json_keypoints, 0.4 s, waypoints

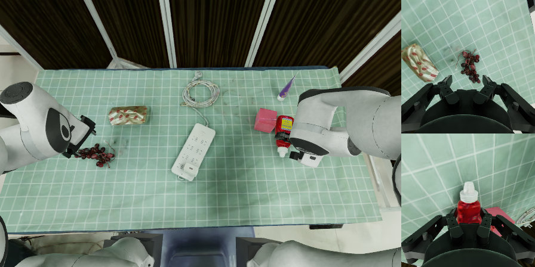R 455 -328 32, 37 18 -91, 17 95 26, 58. L 376 431 111, 0 0 -100, -91 41 0, 80. Camera 124 24 852, 38 -1 -92, 4 -100 2
{"right": {"points": [410.9, -350.6, 141.4, 448.6, -365.5, 21.9, 462.0, -291.4, 42.3]}, "left": {"points": [376.3, 430.9, 230.7, 330.4, 451.8, 110.9, 421.5, 410.3, 110.6]}}

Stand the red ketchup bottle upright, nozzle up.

{"right": {"points": [444.4, -387.9, 216.0, 433.7, -374.1, 95.7, 444.3, -338.7, 104.9]}, "left": {"points": [376.3, 430.8, 230.8, 330.3, 451.7, 110.9, 421.7, 410.2, 110.6]}}
